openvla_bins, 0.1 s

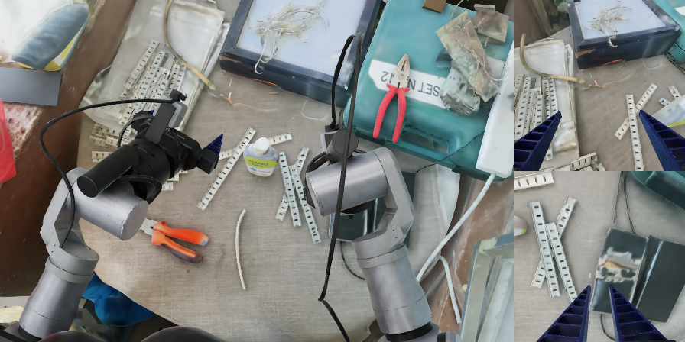R 153 49 988, 4 6 100, 99 -14 -3, 27. L -114 -90 965, 43 -52 74, 85 50 -14, 103. Camera 1037, 0 -25 -97

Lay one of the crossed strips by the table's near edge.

121 139 130 123 124 121 65 128 128 128 128 128 128 255
